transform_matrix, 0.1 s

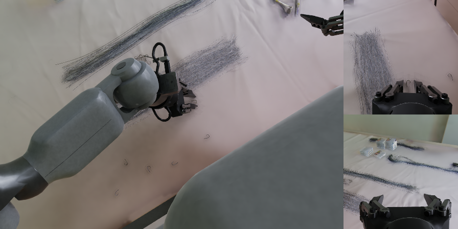R 299 -454 226, 76 29 -58, 37 -93 1, 89. L 277 -149 11, -19 -46 -87, -92 38 0, 25. Camera 116 17 1091, 15 -9 -98, -52 -85 0
right matrix: 0.537 0.366 0.760 0.299 0.222 -0.930 0.291 -0.454 0.814 0.012 -0.581 0.226; gripper: 0.089
left matrix: -0.332 -0.925 -0.187 0.277 -0.800 0.381 -0.464 -0.149 0.501 -0.004 -0.866 0.011; gripper: 0.025

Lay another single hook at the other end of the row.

left matrix: -0.332 -0.924 -0.188 0.278 -0.799 0.382 -0.464 -0.147 0.501 -0.004 -0.866 0.009; gripper: 0.005
